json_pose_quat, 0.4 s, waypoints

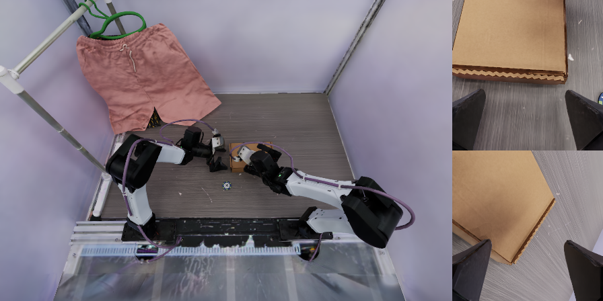R 284 -171 84, 81 6 -59, 54 -46 70, 77. L 307 5 41, 6 -92 -39, -99 -9 5, 89. Camera -116 -7 855, 49 1 -87, -1 -100 -1
{"right": {"position": [0.284, -0.171, 0.084], "rotation": [0.211, 0.754, 0.473, 0.403], "gripper": 0.077}, "left": {"position": [0.307, 0.005, 0.041], "rotation": [0.389, 0.625, -0.552, 0.392], "gripper": 0.089}}

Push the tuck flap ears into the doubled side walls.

{"right": {"position": [0.311, -0.160, 0.097], "rotation": [0.119, 0.800, 0.323, 0.491], "gripper": 0.078}, "left": {"position": [0.307, -0.004, 0.026], "rotation": [0.361, 0.624, -0.563, 0.403], "gripper": 0.088}}
